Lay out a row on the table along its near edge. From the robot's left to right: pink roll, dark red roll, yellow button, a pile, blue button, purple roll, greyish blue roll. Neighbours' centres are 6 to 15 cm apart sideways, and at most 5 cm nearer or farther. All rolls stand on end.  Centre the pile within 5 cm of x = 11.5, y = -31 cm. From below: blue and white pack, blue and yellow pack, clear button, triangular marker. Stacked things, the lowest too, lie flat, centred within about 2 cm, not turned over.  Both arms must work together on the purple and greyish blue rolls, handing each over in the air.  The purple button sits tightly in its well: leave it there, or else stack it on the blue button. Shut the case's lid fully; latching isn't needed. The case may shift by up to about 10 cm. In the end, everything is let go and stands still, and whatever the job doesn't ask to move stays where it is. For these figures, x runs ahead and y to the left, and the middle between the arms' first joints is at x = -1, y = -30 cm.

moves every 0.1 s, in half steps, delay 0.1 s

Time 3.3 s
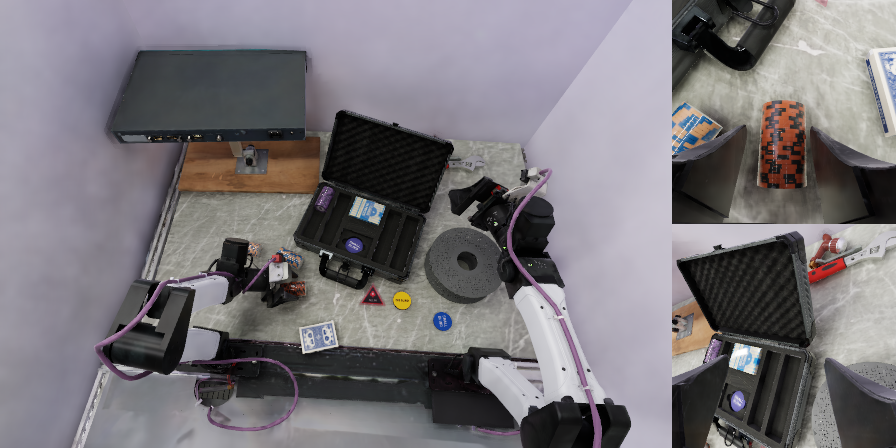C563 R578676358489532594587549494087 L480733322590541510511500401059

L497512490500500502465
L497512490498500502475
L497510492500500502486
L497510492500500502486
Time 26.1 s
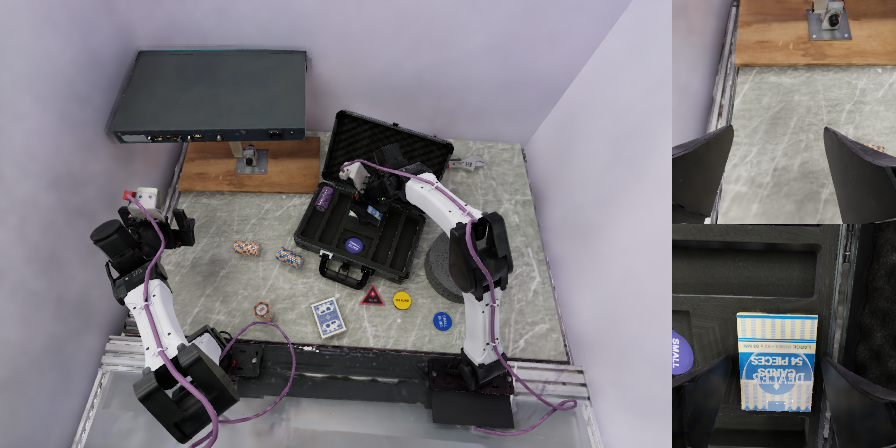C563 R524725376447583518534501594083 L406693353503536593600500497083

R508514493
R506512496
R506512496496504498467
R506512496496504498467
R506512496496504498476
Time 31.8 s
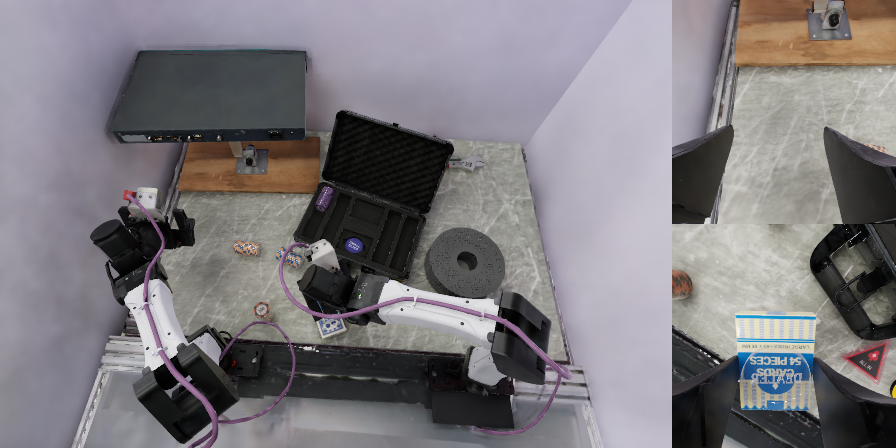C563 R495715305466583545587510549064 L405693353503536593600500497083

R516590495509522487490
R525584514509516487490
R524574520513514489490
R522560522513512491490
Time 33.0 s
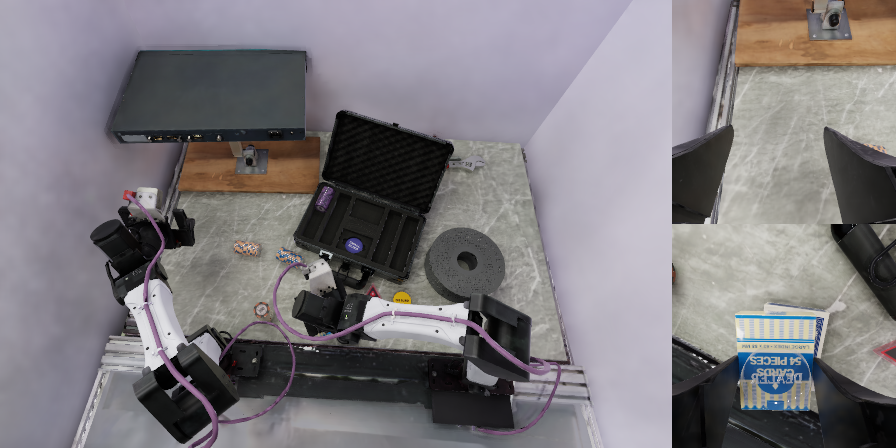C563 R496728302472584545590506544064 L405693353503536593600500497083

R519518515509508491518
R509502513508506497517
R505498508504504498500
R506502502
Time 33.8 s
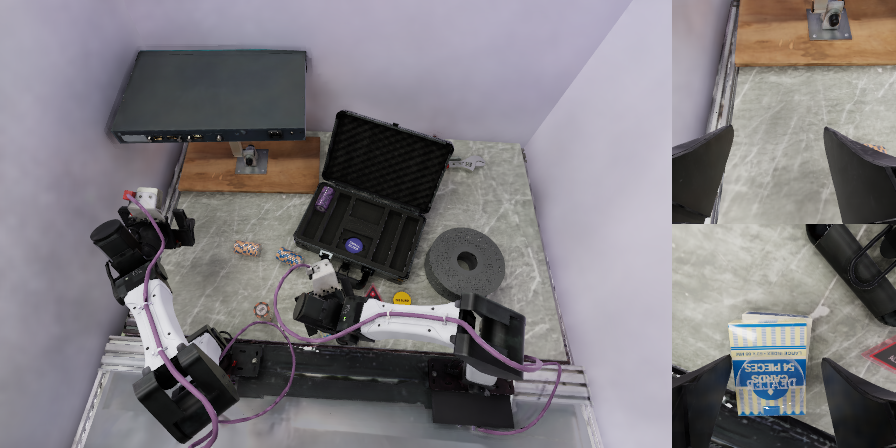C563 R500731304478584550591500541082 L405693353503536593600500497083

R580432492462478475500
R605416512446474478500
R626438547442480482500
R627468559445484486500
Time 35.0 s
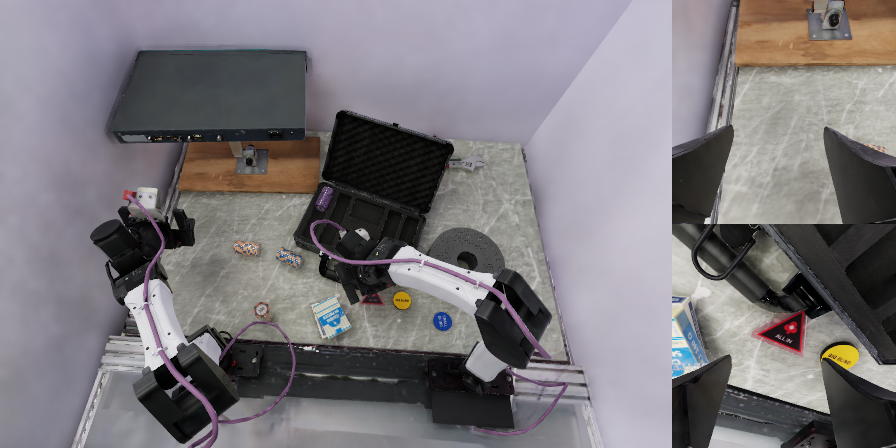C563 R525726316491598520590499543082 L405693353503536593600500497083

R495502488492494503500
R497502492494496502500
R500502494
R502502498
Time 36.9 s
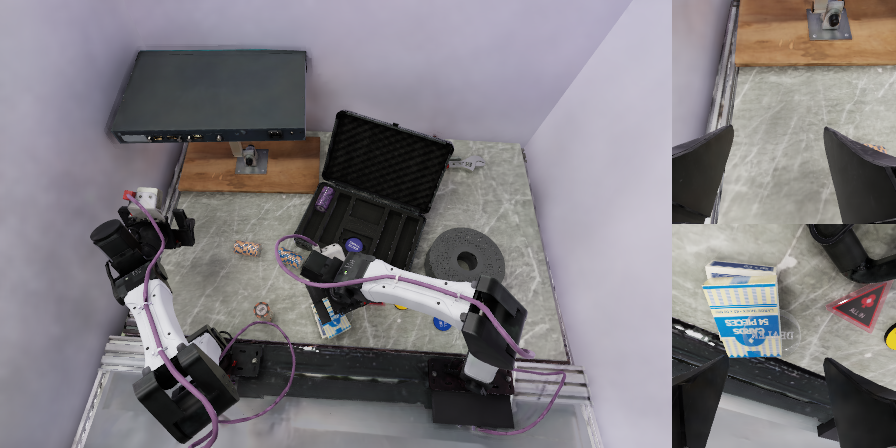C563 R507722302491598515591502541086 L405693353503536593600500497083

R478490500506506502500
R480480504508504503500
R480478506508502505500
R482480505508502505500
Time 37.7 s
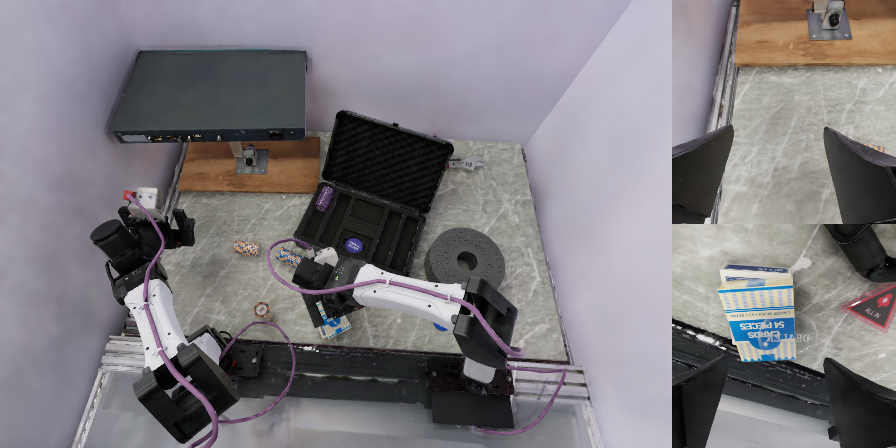C563 R504721302490598518592502540086 L405693353503536593600500497083

hold
R504500500
hold
hold
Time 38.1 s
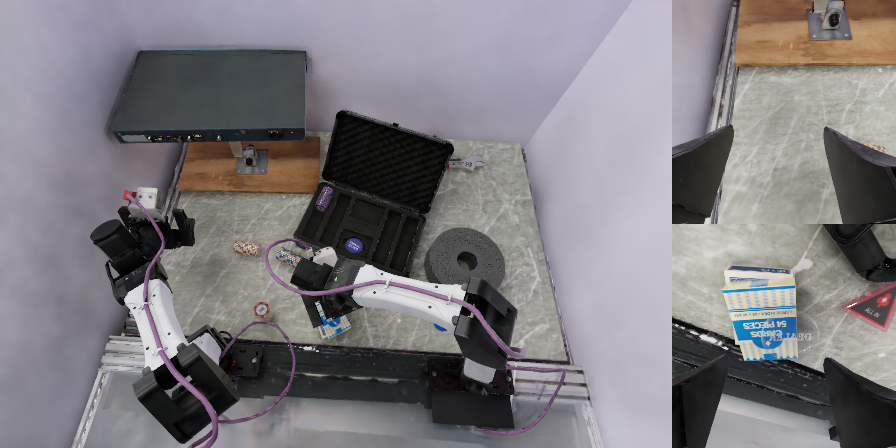C563 R504721301491598518592501540086 L405693353503536593600500497083

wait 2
R500512502500500504500
R498524504
R502536502
R506544502
R510544499
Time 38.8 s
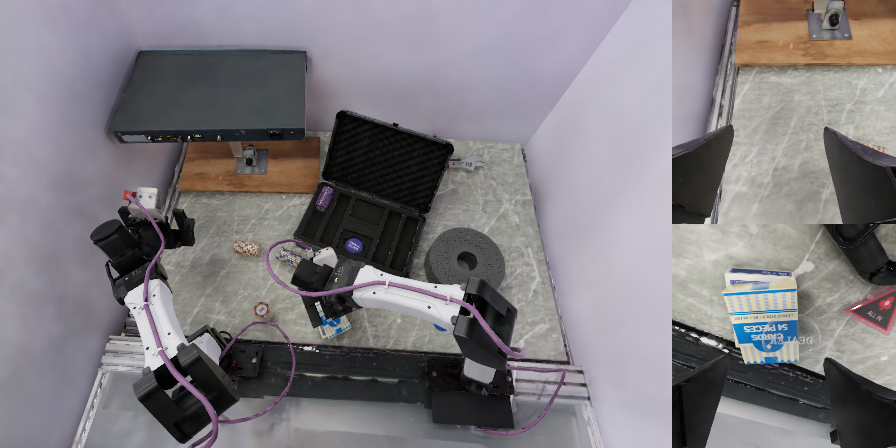C563 R504723301490598519592502540086 L405693353503536593600500497083

R508540499
R508534499498500498500
R508530499
R508526499
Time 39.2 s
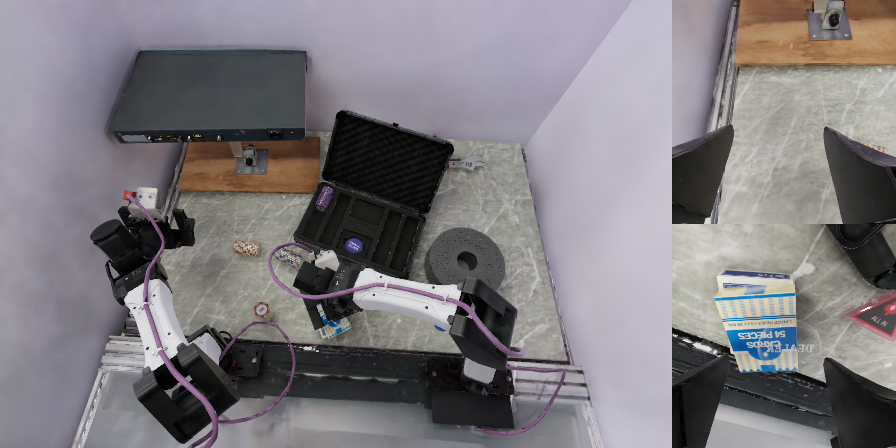C563 R504725301489598519592502540086 L405693353503536593600500497083

R510526497
R512526497
R512526497
R508526495498500494500
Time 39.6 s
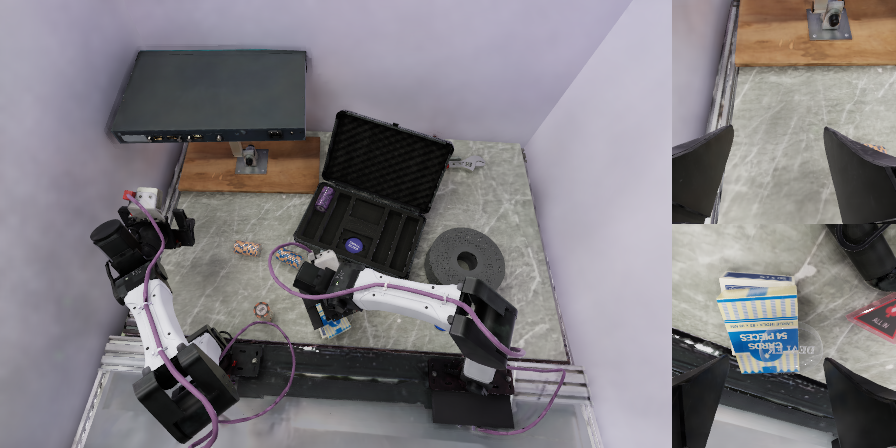C563 R504726301489598519592503540086 L405693353503536593600500497083

R500522494498502494500
R487512493
R478502496
R470494496500500502500
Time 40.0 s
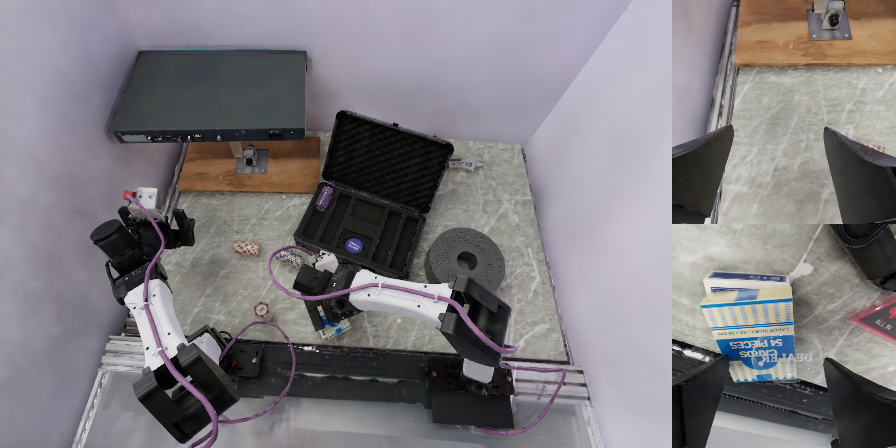C563 R505729301493598518592500539086 L405693353503536593600500497083

R465494495
R474494496
R482490497
R486488499
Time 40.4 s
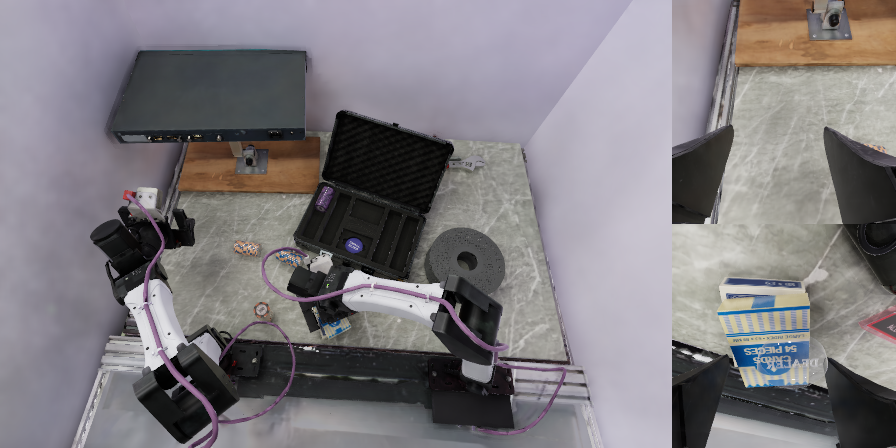C563 R502730300492598517592500539086 L405693353503536593600500497083

R486488499
R486488499
R486488499
R490488499
R496494498
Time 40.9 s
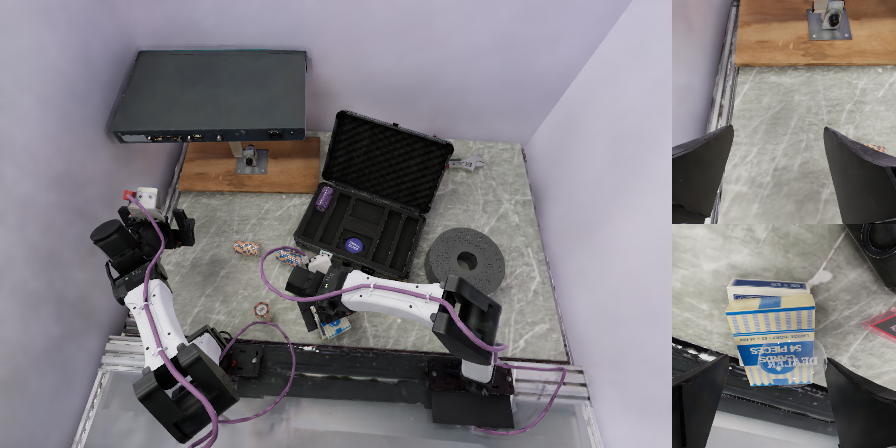C563 R501729300491598518592501539086 L405693353503536593600500497083

hold
hold
hold
hold
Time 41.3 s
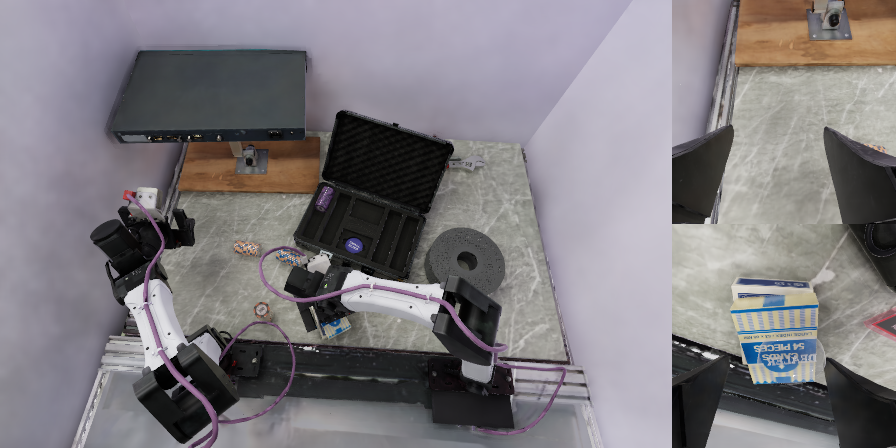C563 R501729300491598518592501539086 L405693353503536593600500497083

hold
R494510504502498504500
R492520507502498506500
R494532506
R498544504
R506552502
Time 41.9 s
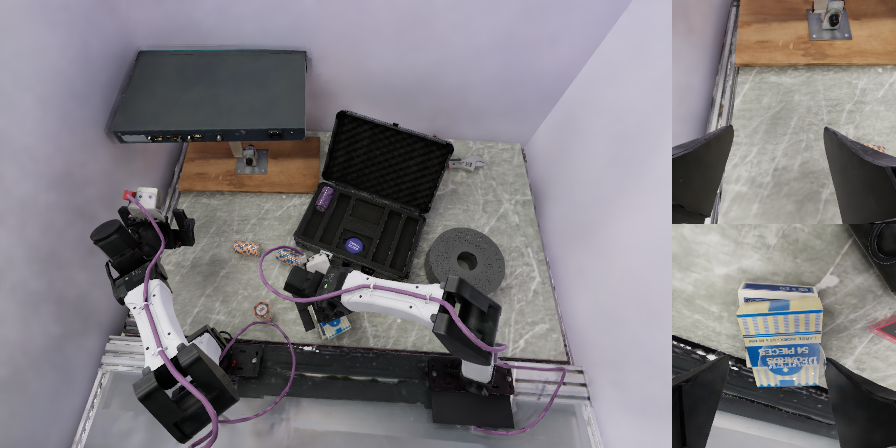C563 R499730301489598519592503539086 L405693353503536593600500497083

R510554499498500496500
R512544499
R512536499
R514528497
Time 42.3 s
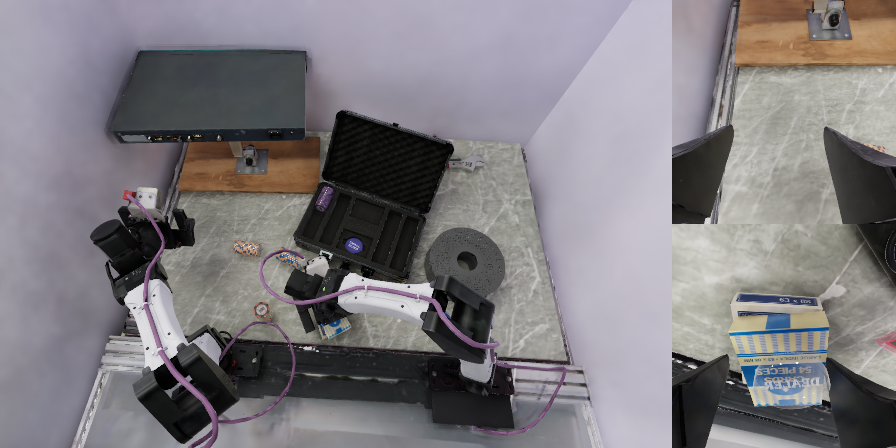C563 R500735301490598518592502539086 L405693353503536593600500497083

R514524497
R512520499500498498463
R512518499498498496464
R512516499498498496473
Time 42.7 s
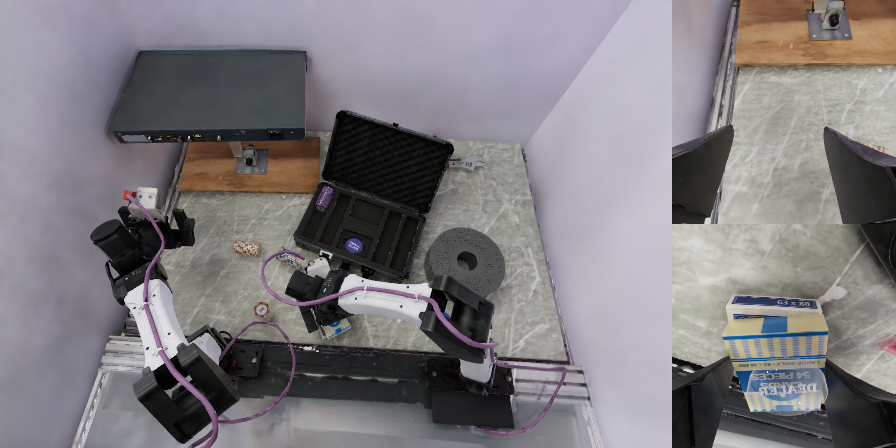C563 R500736301490598519592502539065 L405693353503536593600500497083

R512516497498498496486
R512516497498498496486
R512516497498498496486
R516516499
R520516498
R526516498
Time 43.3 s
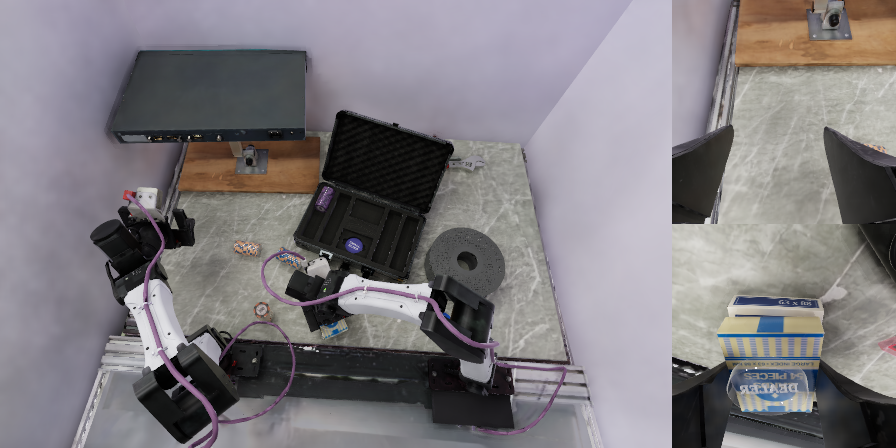C563 R500736301489598519592503539065 L405693353503536593600500497083

R534516495
R538516495
R544516493497498492490
R542516495495498492490
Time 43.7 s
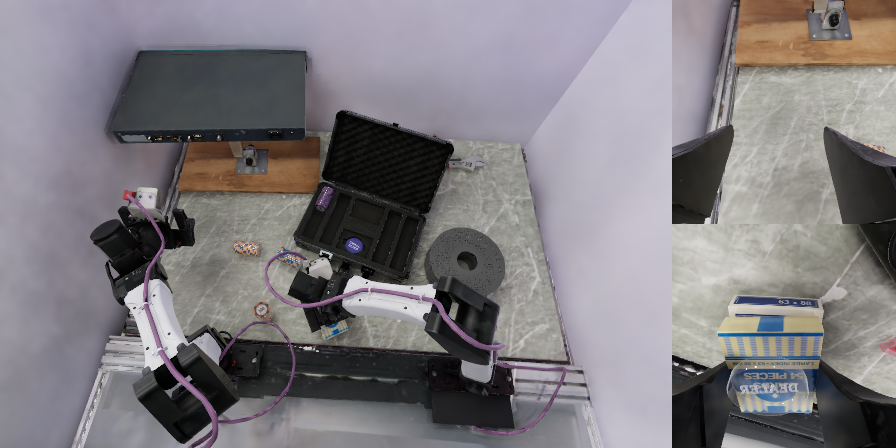C563 R500736301486597520592505539065 L405693353503536593600500497083

R544516495495498488490
R544518495495498486490
R544518495495498486490
R544518495495498486520
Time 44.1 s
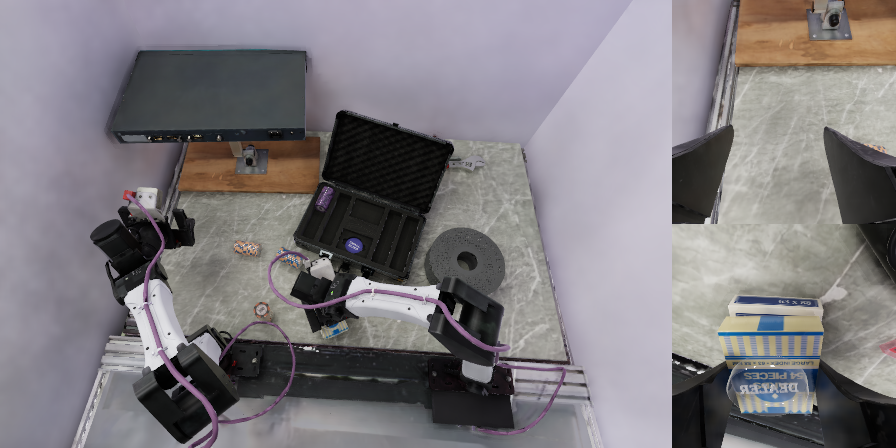C563 R500736301484597521592507539065 L405693353503536593600501497083

R544518495495498484520
R542516495493498485517
R520502500497500492500
R508496501
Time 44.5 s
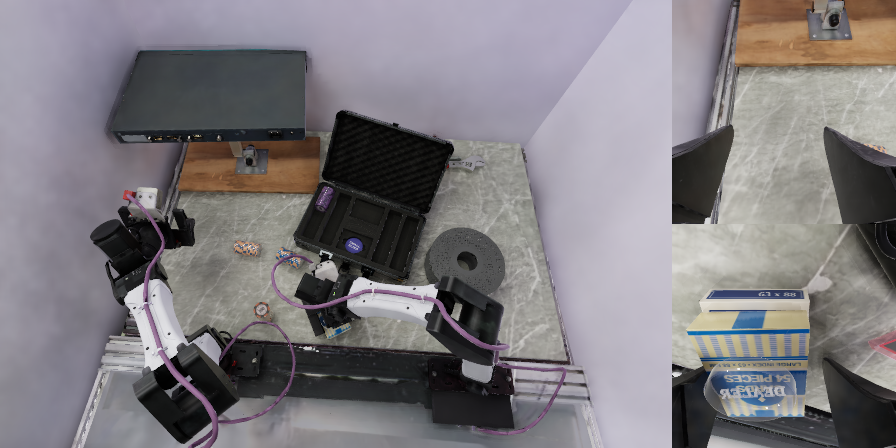C563 R505739300490598518592502540084 L405693353503536593600501497083

R502494500
R500494502
R512460495498500494500
R525426490495500488500
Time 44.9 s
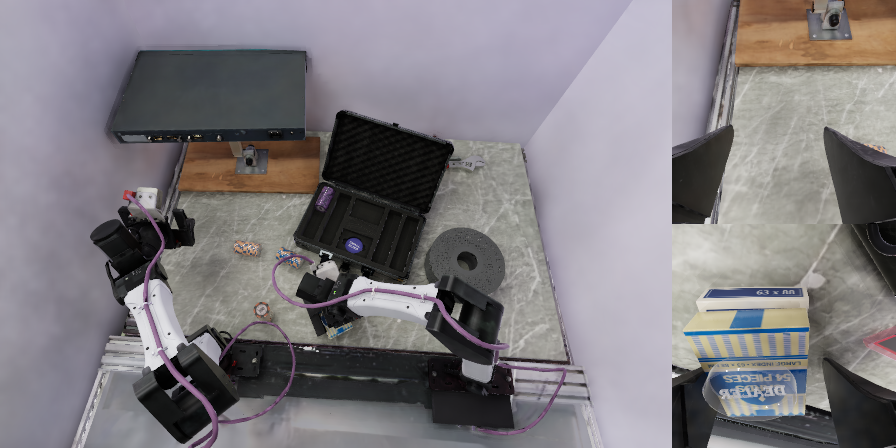C563 R507738299494598516592499540084 L405693353503536593600501497083

R517390493497500492500
R496360502502498504500
R488366521505494514500
R491386537508490519500
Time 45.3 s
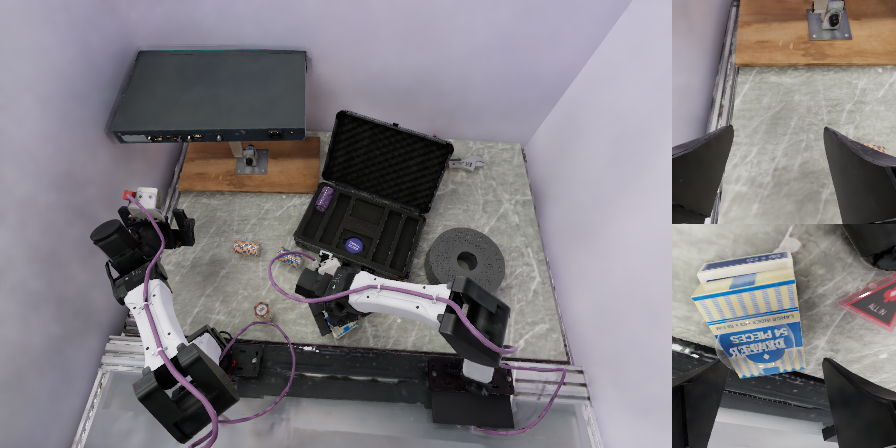C563 R509723300496599515591497542084 L405693353503536593600501497083

R527434562507486517500
R554468582507484517500
R567496587507488517500
R567516583507490517500
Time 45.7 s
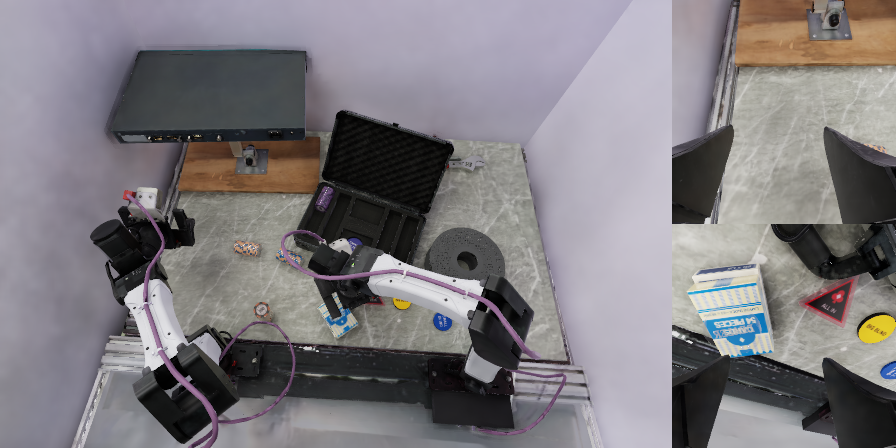C563 R520719309496599516590497543084 L405693353503536593600501497083

R534532554505492516500
R508544527503494514500
R483528511505496516500
R469512508505496518500
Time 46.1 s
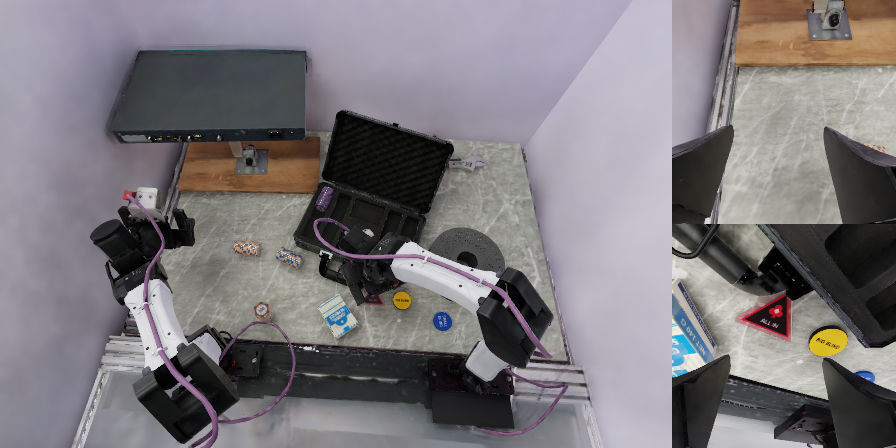C563 R531726314497599514590496543084 L405693353503536593600501497083

R463498511507496517500
R463494511507498517500
R467494509505498516500
R469494508505498514500
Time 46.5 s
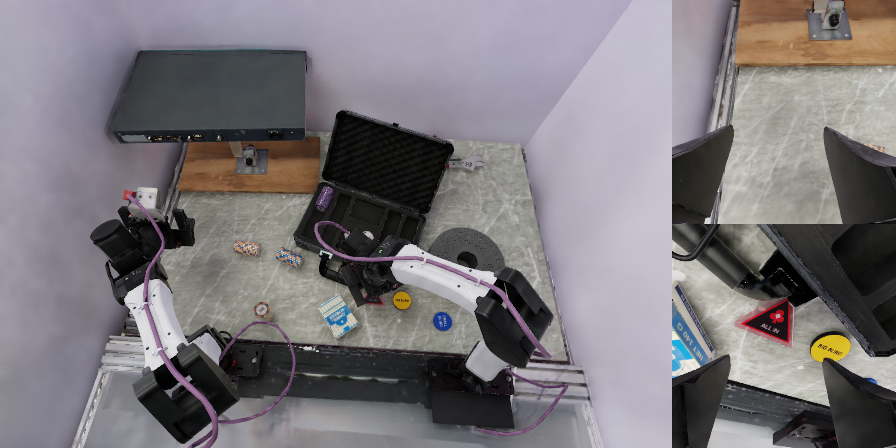C563 R529727315495599515590498543084 L405693353503536593600501497083

R472494506503498512500
R480494506503498510500
R486494503502500506500
R490494501
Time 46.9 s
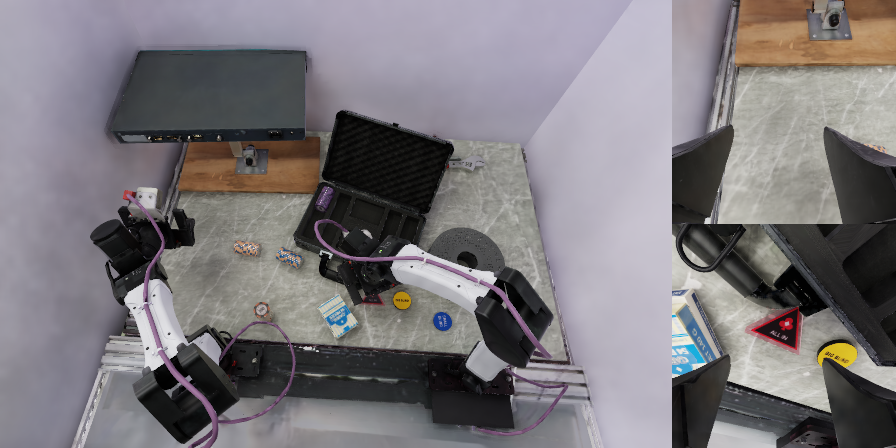C563 R527727316491598516590501544084 L405693353503536593600501497083

R496494500
R498494498
R498494500
R498494500
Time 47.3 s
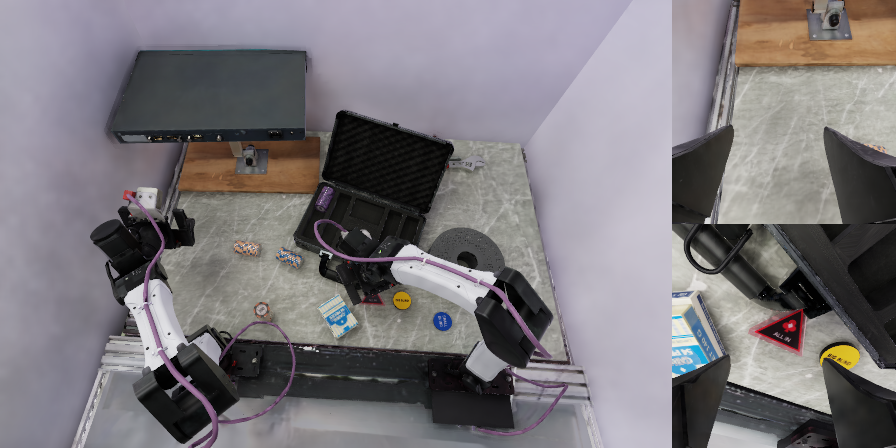C563 R526727316490598517590502544084 L405693353503536593600501497083

R500494500
R500496502
R500496502
hold
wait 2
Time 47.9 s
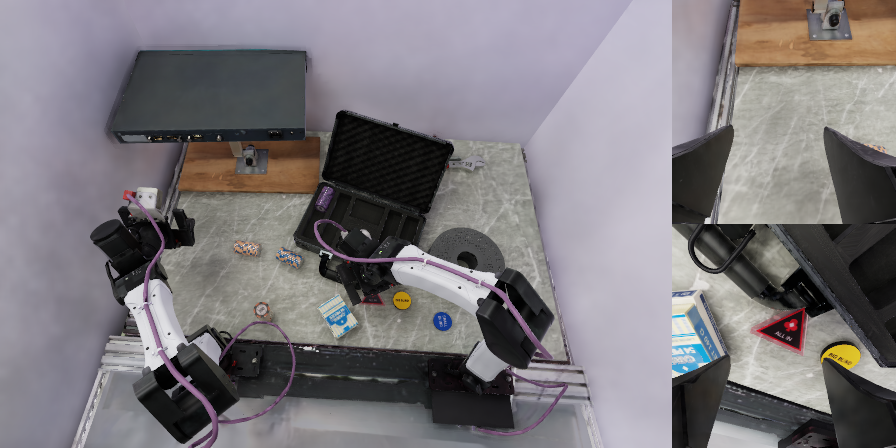C563 R526727316490598517590502544084 L405693353503536593600501497083

R494518506502500502495
R487536511504500506495
R489552509504500504500
R496568502
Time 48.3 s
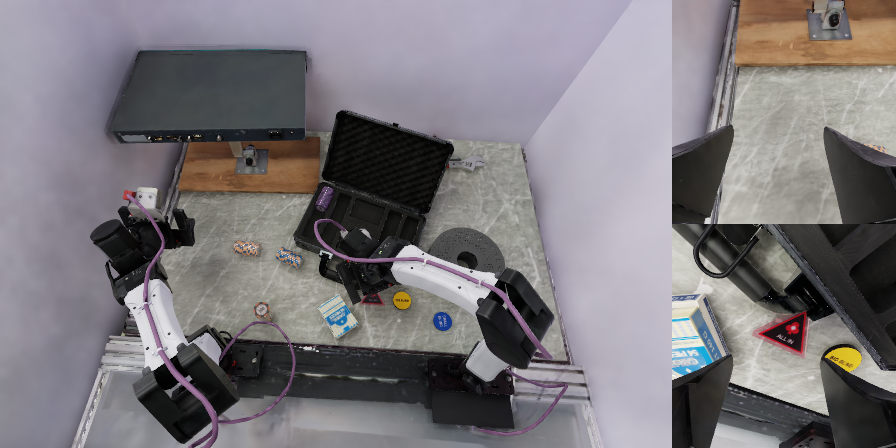C563 R524727317487597520590503544079 L405693353503536593600501497083

R506572494
R509570491496500494500
R510560493496500494500
R512554493496500494500
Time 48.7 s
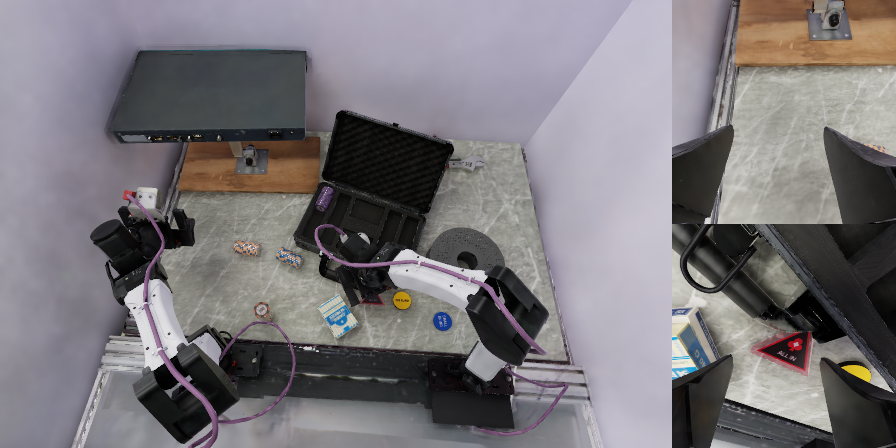C563 R524734317487597519590503544079 L405693353503536593600501497083

R511544491496500494500
R513538491496500494500
R511532491496500494500
R511530491496500494500
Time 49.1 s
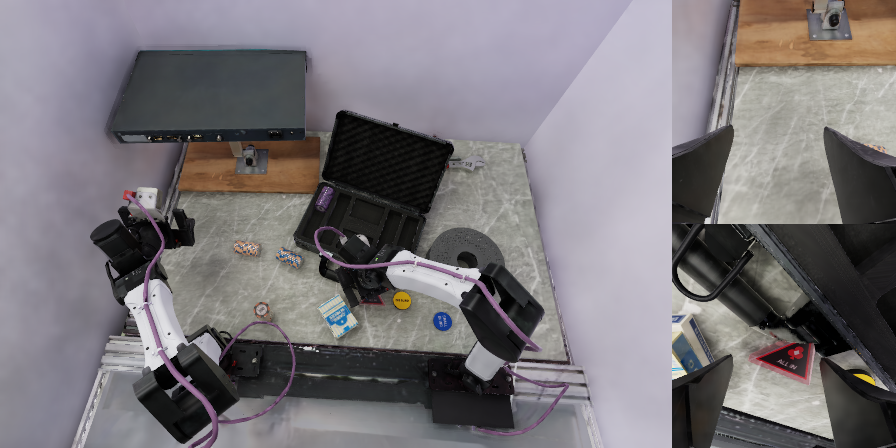C563 R524735317487597519590503544079 L405693353503536593600501497083

R513530491496500494500
R513530491496500494500
R513528491496500494466
R508516495498500496466
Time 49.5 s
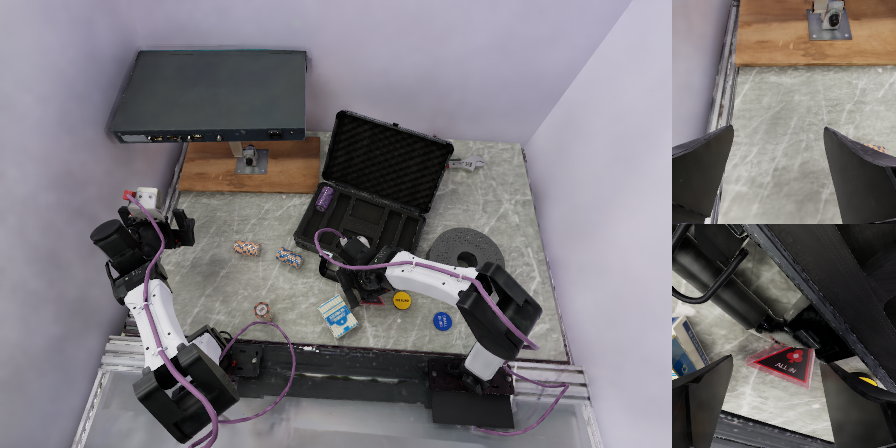C563 R526739316490598517590502544065 L405693353503536593600501497083

R502504500500500498476
R500502500500500500486
R500502500500500500486
R498502500500500500486
R508484493496500496490
R515464487493500492490
R517440485493498492490
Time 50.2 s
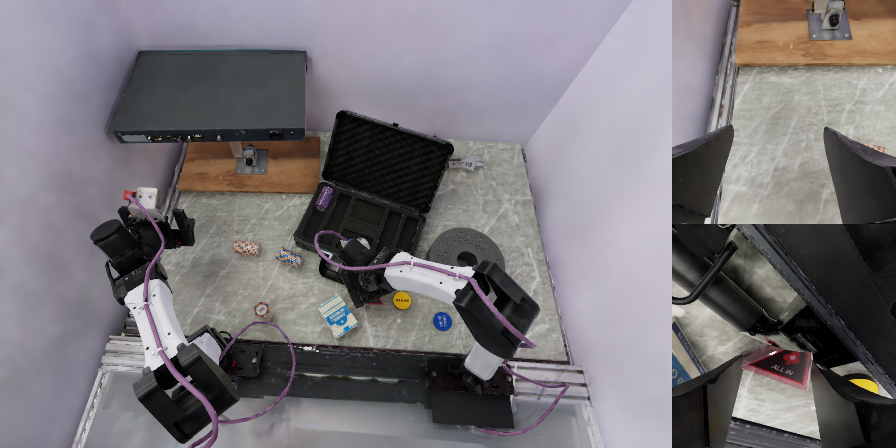C563 R526739316490598517590501544061 L405693353503536593600501497083

R515414487493500492490
R502390498500500500490
R492374507504502506490
R473384494504504506490
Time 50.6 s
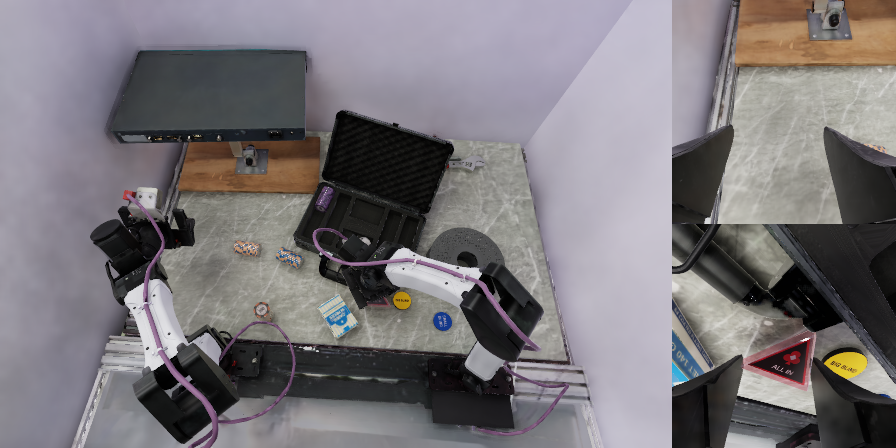C563 R527730315493599515590500544061 L405693353503536593600501497083

R458400479504506504490
R424426454502504502490
R401442433502502502490
R389464434502500502490
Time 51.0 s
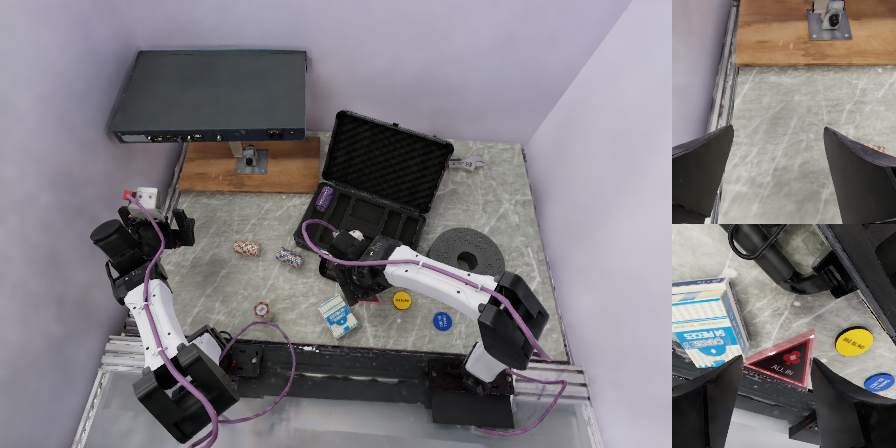C563 R516719310490598516589502545061 L405693353503536593600501497083

R393480440502498502490
R433502463502500500490
R467516482504500498490
R492508499
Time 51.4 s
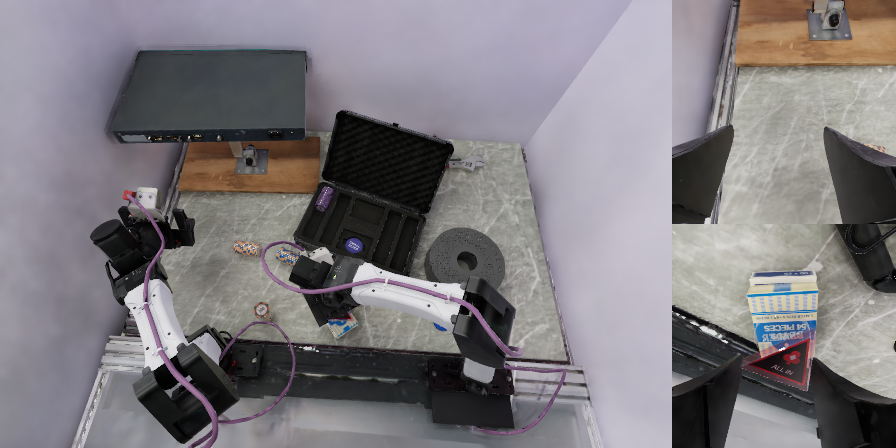C563 R503721300489598514587502549061 L405693353503536593600501497083

R496498506506504502490
R500492506
R502490504
R504488504
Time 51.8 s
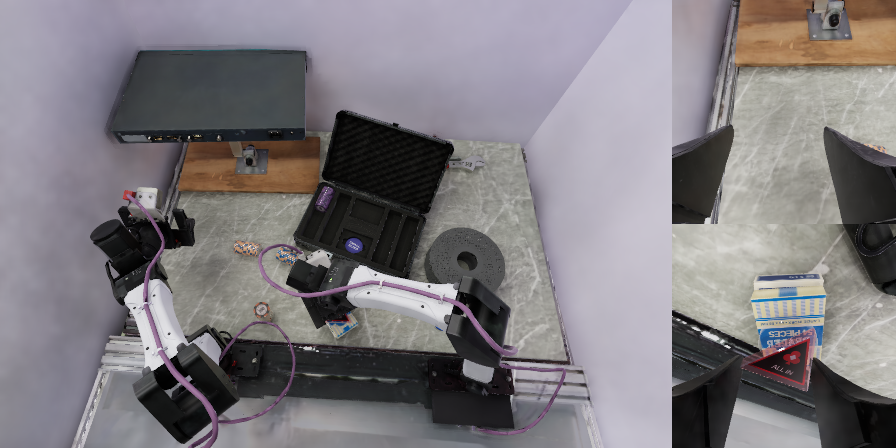C563 R502723300489598515588502548061 L405693353503536593600501497083

R504488504
R504488504
R504488502
R502488500
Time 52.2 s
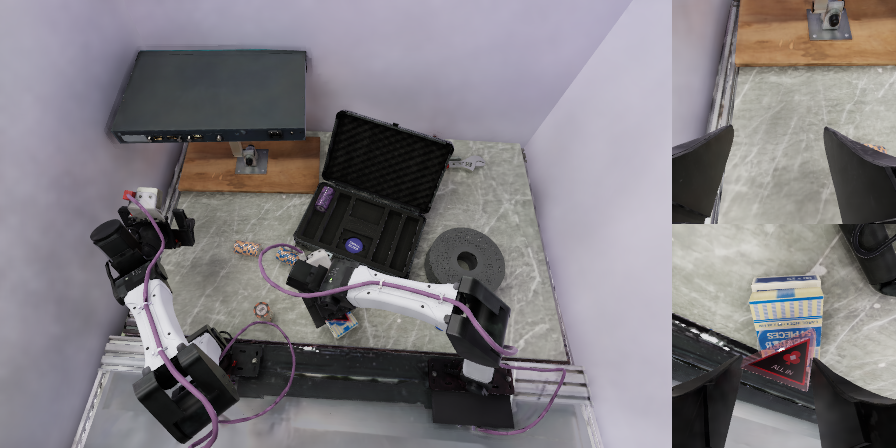C563 R502723301490598517588501547061 L405693353503536593600501497083

R502488498
R502488498
R500490498
R500492500
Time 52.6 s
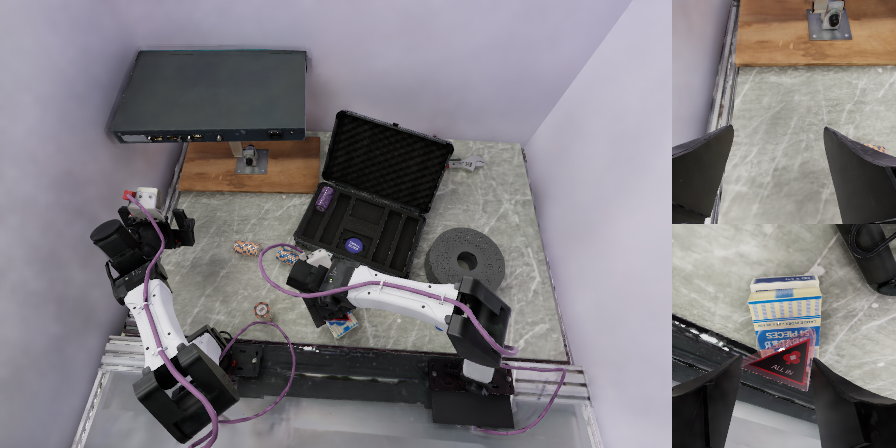C563 R502722301489598517588501547061 L405693353503536593600501497083

R498496500
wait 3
R500506504
R500514506500500502490
R504520506
R508528505
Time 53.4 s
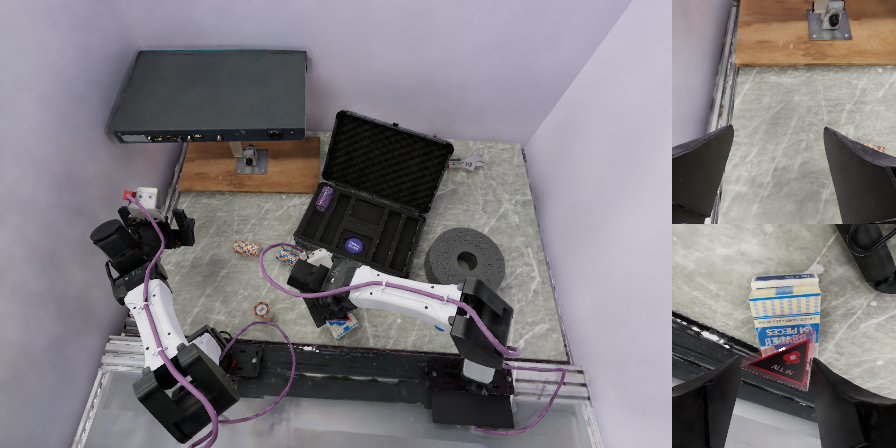C563 R503722301489598517588502547061 L405693353503536593600501497083

R506528504
R502524506500502502490
R500516506
R500514506500502500490
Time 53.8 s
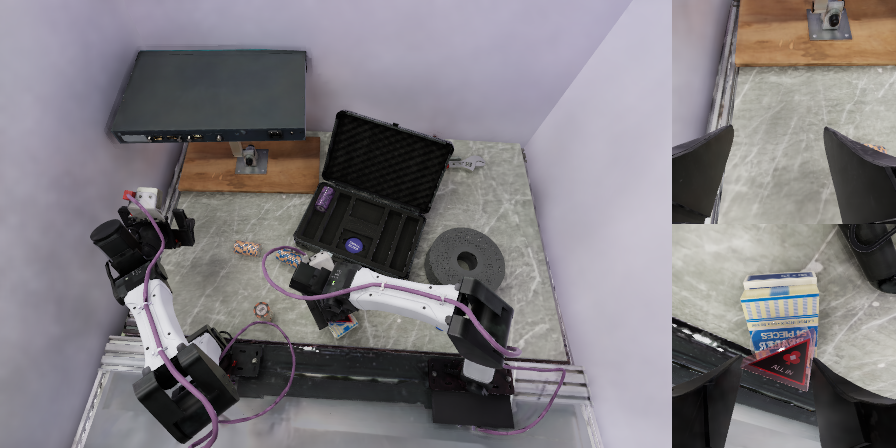C563 R504725300490598517588501547061 L405693353503536593600501497083

R502512506
R502510506
R502510506500500500519
R502510506500500500519
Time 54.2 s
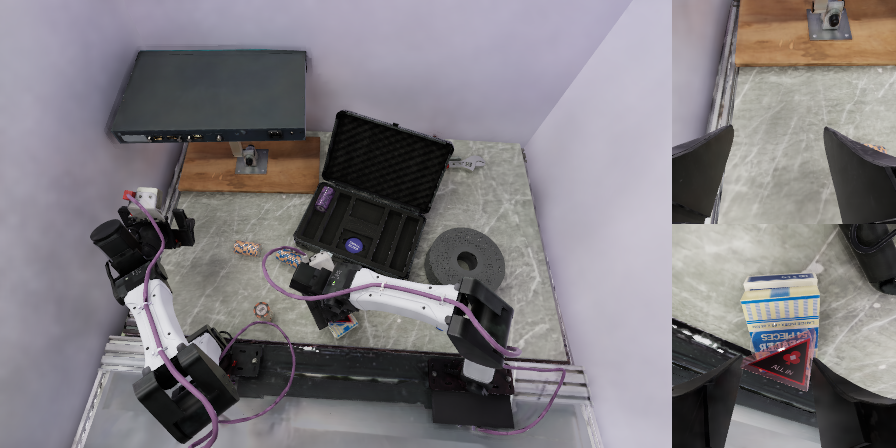C563 R504725300490598517588501547062 L405693353503536593600501497083

R502510506500500500517
R502510504
R502508502
R502506502
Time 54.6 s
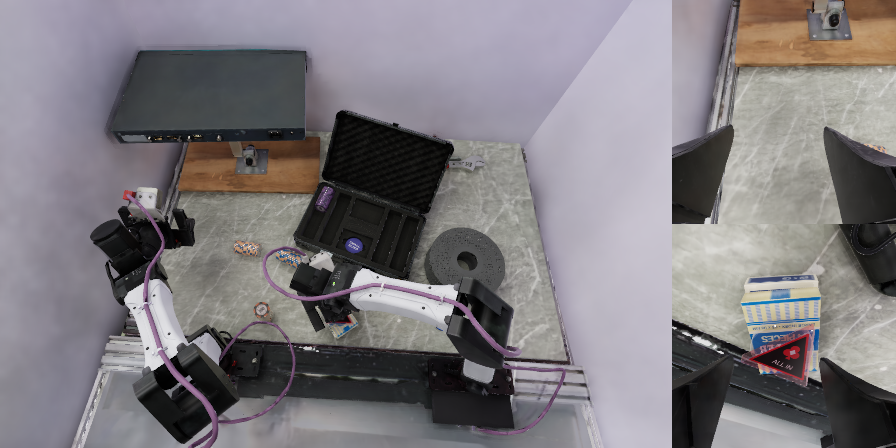C563 R504725301489598517588501547078 L405693353503536593600501497083

R502504502
R512480499498500494500
R522458494495500490500
R516434495495500492500
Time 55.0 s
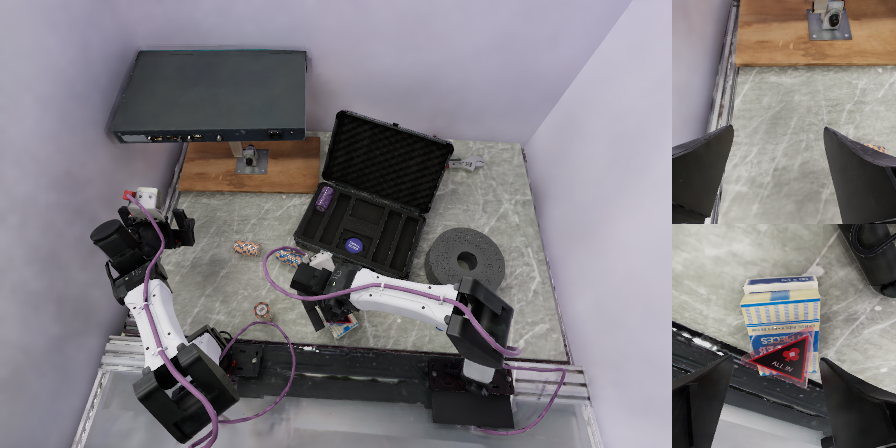C563 R505725300492598516589500546078 L405693353503536593600501497083

R502410498498498498500
R514414503500496506500
R535426505503494510500
R588450501502492506500
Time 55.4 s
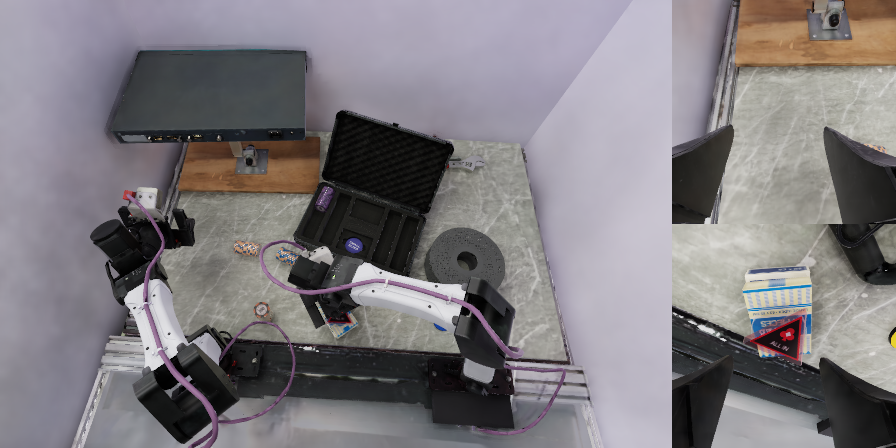C563 R505716302490598518588501547078 L405693353503536593600501497083

R626474498500490504500
R652498492498488500500
R654506492496488500500
R648510495496484502495
